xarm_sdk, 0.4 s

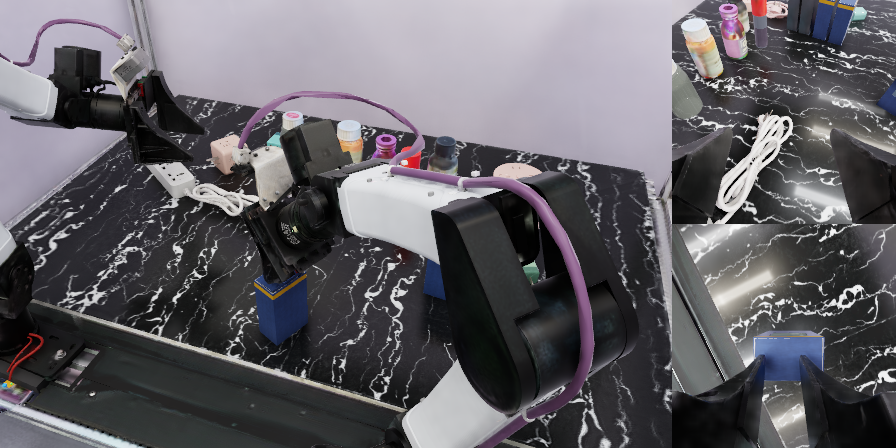R 179 -30 128, 23 68 -70, 94 -35 -4, 30. L 347 217 177, 38 -92 -10, -92 -39 3, 86. Camera -305 -324 651, 72 31 -63, 40 -92 0
right.set_servo_cartesian([178.8, -30.0, 127.9, -177.0, -45.4, 67.4])
right.set_gripper_position(294)
left.set_servo_cartesian([347.5, 217.2, 177.0, 162.5, -84.2, -49.9])
left.set_gripper_position(843)

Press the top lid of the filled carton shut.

right.set_servo_cartesian([186.1, -21.0, 111.9, -179.6, -27.4, 69.8])
right.set_gripper_position(284)
left.set_servo_cartesian([347.5, 217.2, 176.9, 161.4, -84.2, -48.8])
left.set_gripper_position(850)
